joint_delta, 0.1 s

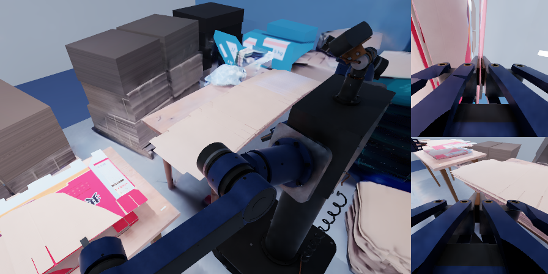R joints -66 33 -145 -47 54 93, 242 -156 114, 61 61 -50, 71 -70 1, 0. L joints 91 27 -71 77 92 79, 386 703 86, 100 -2 -2, 2 1 100, 2. Camera -173 690 887, 53 -55 -65, -71 -70 0

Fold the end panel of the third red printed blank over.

L509530598504473431498
